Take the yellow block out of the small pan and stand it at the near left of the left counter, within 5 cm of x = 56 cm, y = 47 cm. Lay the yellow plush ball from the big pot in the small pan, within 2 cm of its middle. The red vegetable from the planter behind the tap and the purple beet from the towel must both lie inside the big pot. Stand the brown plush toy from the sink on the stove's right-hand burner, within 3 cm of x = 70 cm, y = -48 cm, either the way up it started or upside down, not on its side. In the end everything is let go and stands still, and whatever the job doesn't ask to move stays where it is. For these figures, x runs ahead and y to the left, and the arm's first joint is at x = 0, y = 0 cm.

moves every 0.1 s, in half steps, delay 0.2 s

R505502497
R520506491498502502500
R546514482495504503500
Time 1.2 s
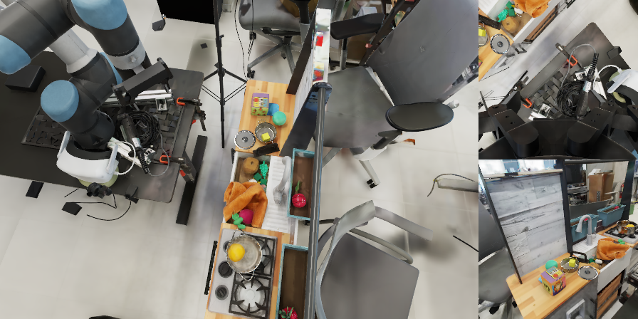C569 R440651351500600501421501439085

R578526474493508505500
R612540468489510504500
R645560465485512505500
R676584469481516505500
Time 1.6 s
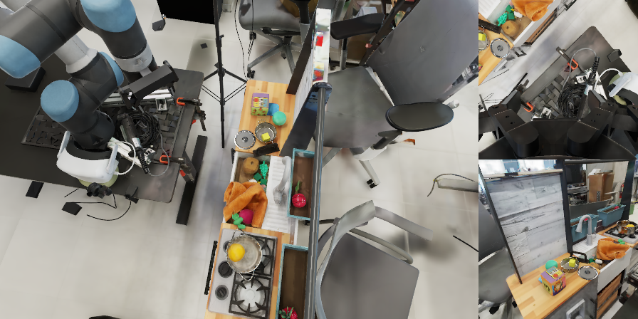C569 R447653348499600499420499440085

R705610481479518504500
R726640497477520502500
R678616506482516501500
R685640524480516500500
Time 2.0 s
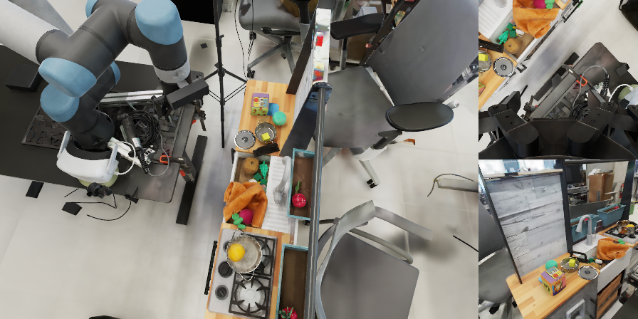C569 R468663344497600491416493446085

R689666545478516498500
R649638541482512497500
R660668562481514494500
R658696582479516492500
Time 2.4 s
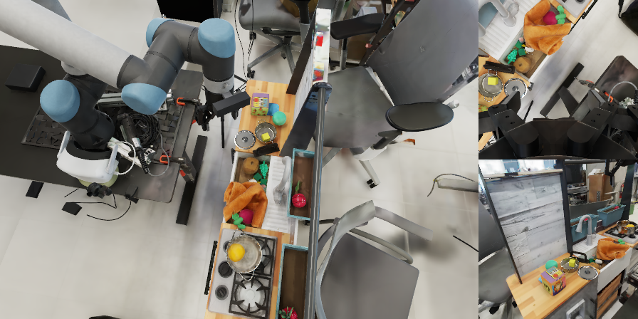C569 R488677346496599484413489452085

R623662571483512493500
R624690590481514491500
R615708606480514488500
R588668587485512491500
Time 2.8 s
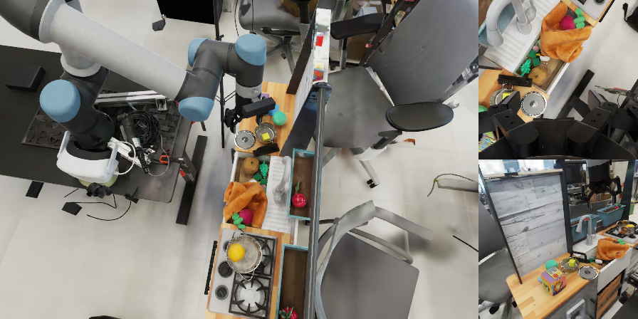C569 R507698354498597476410488458085

R581686600484512489500
R568692606484512489500
R557700612484512487500
R545694610486510487500
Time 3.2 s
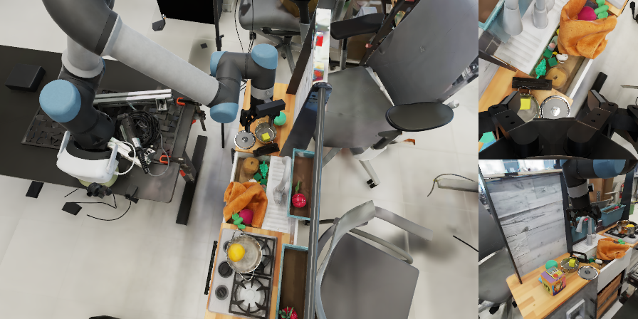C569 R520722366501595469407490465085

R529670597488510488500
R517630574492506490500
R507586548495504495500
R503552529
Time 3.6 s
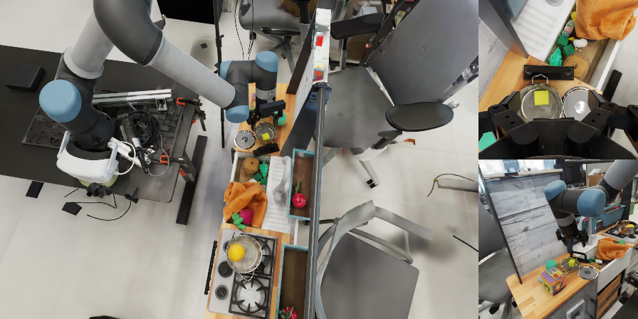C569 R526744379505593463405493470085

R499528516
R499516508
R497510506
R497508504
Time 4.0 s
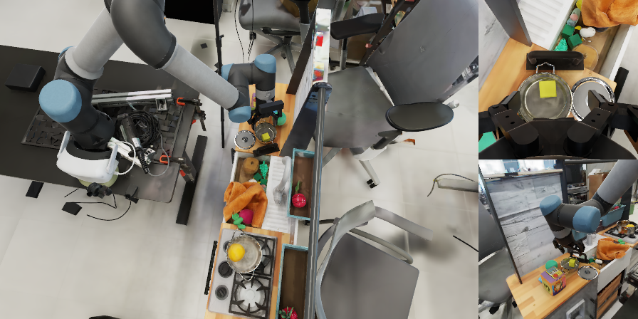C569 R526749382506592462405494471085

R498506502
R498504502
hold
hold
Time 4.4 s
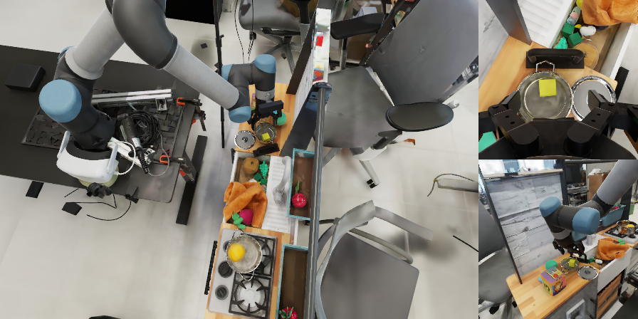C569 R526750382506592462405494471085

hold
hold
R506508501502500498460
R512516502504498499460
R516524503508496499460
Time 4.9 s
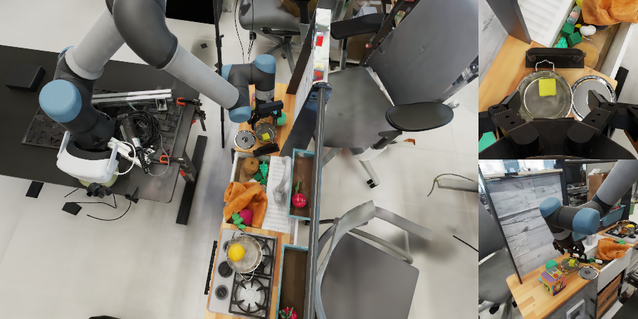C569 R526750382506592462405493471085

R520530504511496498490
R518534501508496499471
R516538499508496499486
R513540496
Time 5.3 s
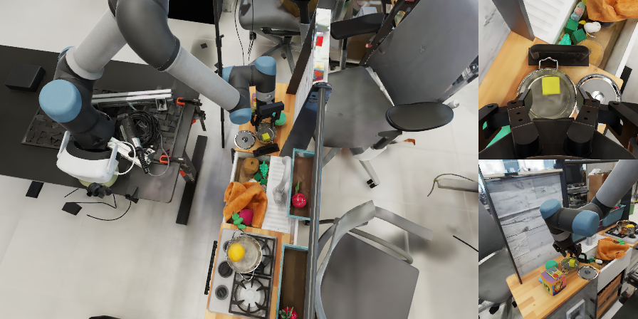C569 R528753383507593465405495469045

R509542494
R506542491
R504542491
R504540491
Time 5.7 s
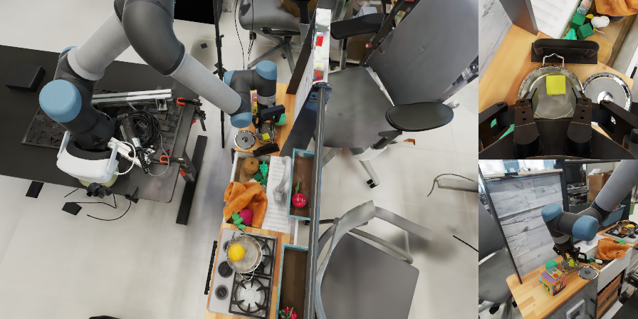C569 R529758383507594467406496467042

R502538490
R501532492
R501528492
R501520492
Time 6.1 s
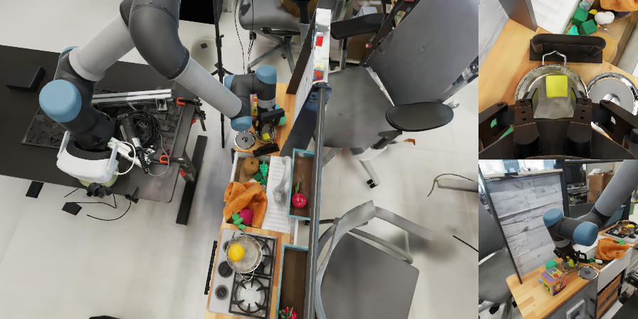C569 R529762383507594467406496467042

R503514494
R503510494
R503506494
R501504494500502500460
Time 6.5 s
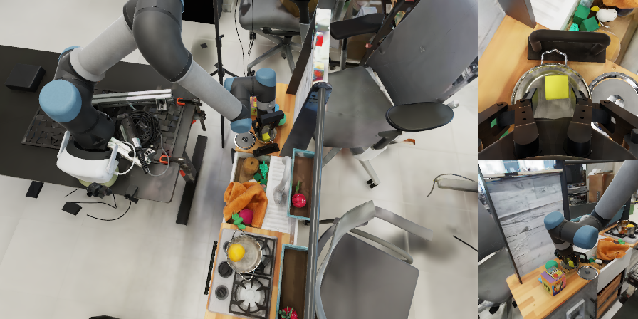C569 R529765382507594467406496467042

R501502494500502500460
R501502496500502500460
R501500496
R501500496500500500472
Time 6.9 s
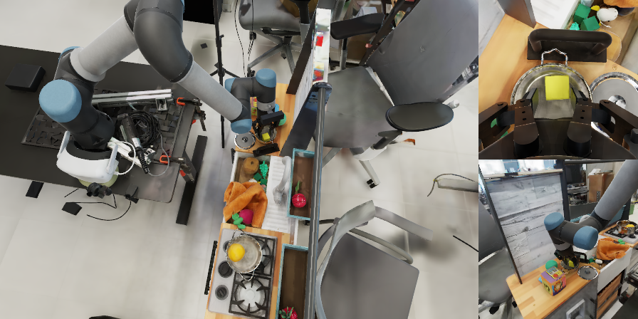C569 R529766382507594467406496468035

R500500498500500500472
R500492502500500500472
R499484504
R500460512
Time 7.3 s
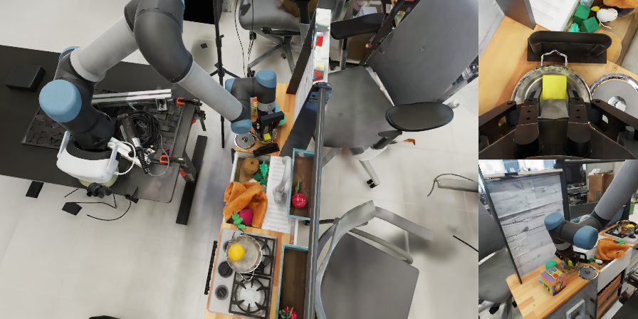C569 R529766382507594467405496468028

R501436518
R496408544500490500490
R494388568500480500490
R490380586500472498490
R488376597500466498490
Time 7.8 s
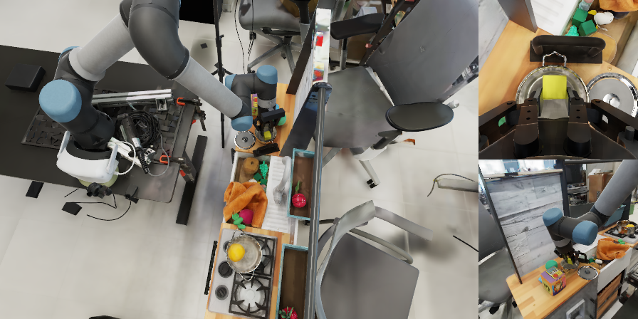C569 R529758384507594467406495467028

R487386593500466498490
R486398587500468500490
R489416573500474500490
R491432561500478500490
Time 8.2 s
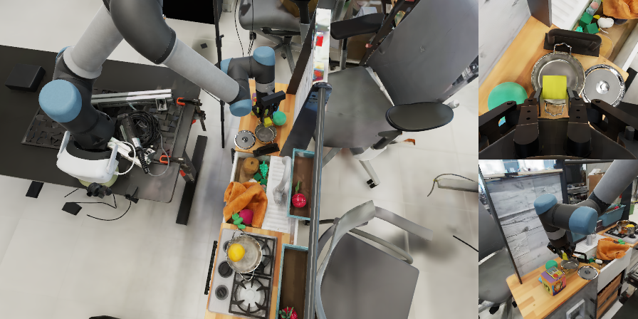C569 R528745395512594468411496455028

R491448547500484500490
R494460535500488498490
R495470528500492498490
R496478520500494498490
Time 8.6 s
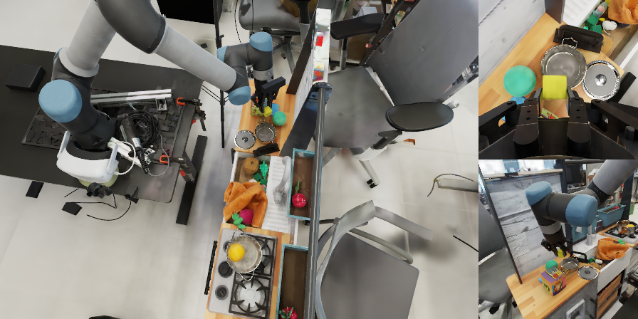C569 R527738401514594469415495448028

R497484516
R498486512
R498490510
R498490510
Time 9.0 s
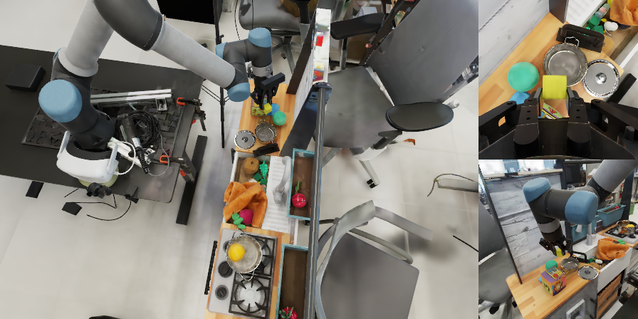C569 R527736402515594469416496446028

R497492508
R497494506
R497496504
hold
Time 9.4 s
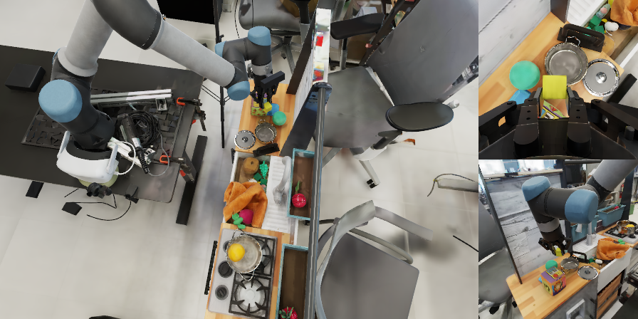C569 R527735403515594470416496446028

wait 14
R502514555500496500490
R491538683500488500490
R466564809500480500490
R464558784500482500490
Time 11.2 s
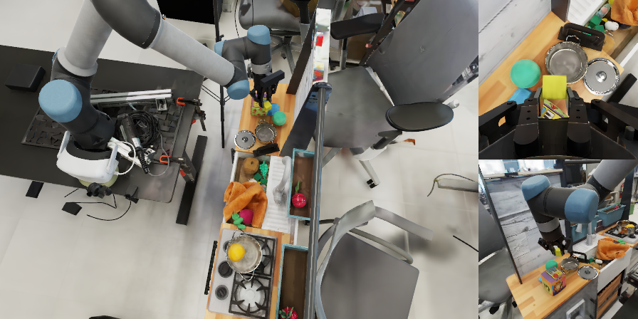C569 R527735405516594470416496445028

R466546721500486500490
R457540693500486500490
R466526628500490500490
R476518589500494500490
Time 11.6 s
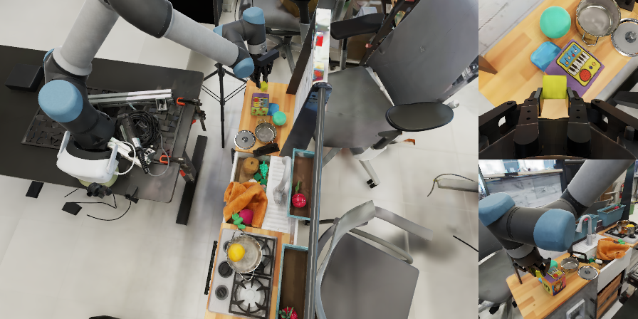C569 R523742438518594471421496439028

R484510554
R491506529
R495502515
R496500509
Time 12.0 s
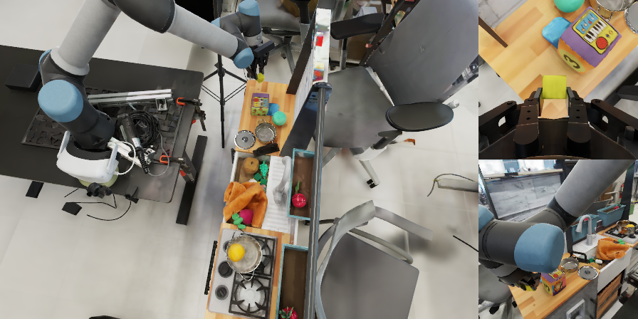C569 R521744448518594472422496438028

R497500506
hold
hold
hold
